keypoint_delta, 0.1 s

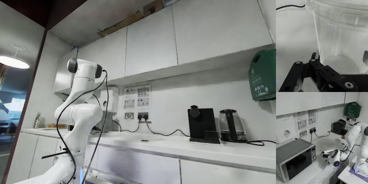R -347 77 1084, 83 34 45, 47 2 -88, 80. Camera 530, 0 -26 96, 100 -2 0

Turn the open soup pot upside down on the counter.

R508464508511466499501487506
